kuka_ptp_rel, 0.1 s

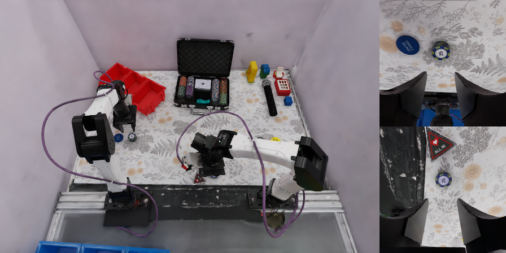R joints 65 88 63 -55 -8 -34, 114 -60 88, -4 20 -98, 99 16 -1, 49. L joints 5 105 81 -62 0 0, 314 332 86, 6 0 -100, 8 -100 0, 50. Camera -184 24 935, 51 2 -86, 0 -100 -2

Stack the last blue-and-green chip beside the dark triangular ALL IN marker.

R: PTP_REL {A1 0.02, A2 -0.27, A3 0.18, A4 -0.29, A5 -0.01, A6 -0.11}
R: GRIP(50.4)
L: GRIP(49.9)
